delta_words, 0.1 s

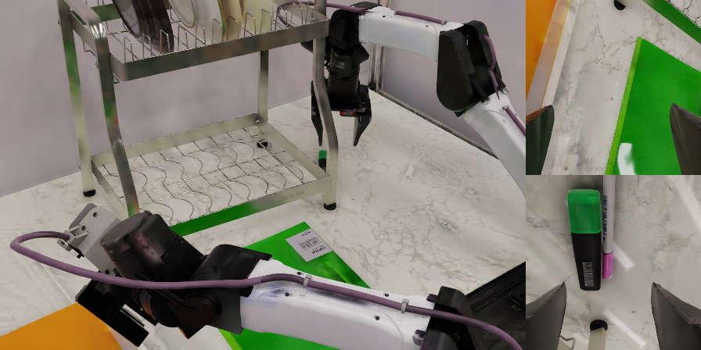R 148 750 1295, -2 98 22, 100 3 -3, 62. L -148 657 748, -42 44 79, 60 -53 61, 84. Camera 826, 0 54 84, 100 0 0

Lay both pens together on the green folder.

R left 10 down 30 away 12 tipaway 0 open 1 L right 0 tipaway 0
